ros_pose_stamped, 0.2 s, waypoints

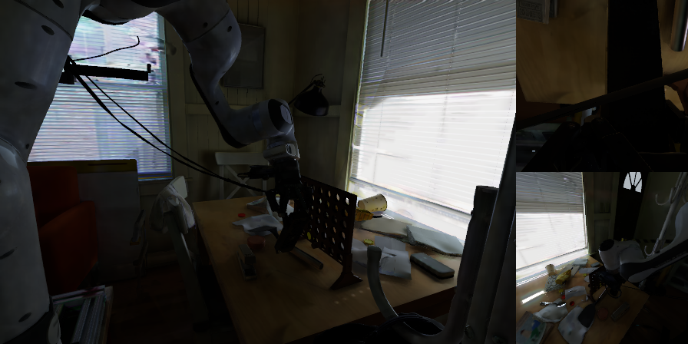R 548 140 157, -2 -43 -90, 100 -1 -2, 53. Camera 188 -392 430, 41 89 -21, 91 -42 2
pose: {position: {x: 0.5482, y: 0.1401, z: 0.1570}, orientation: {x: 0.691, y: 0.688, z: -0.165, w: 0.150}}
gripper: {position: 0.0528}

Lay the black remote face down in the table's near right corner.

pose: {position: {x: 0.5266, y: 0.0911, z: 0.1597}, orientation: {x: 0.672, y: 0.737, z: -0.057, w: 0.042}}
gripper: {position: 0.0130}
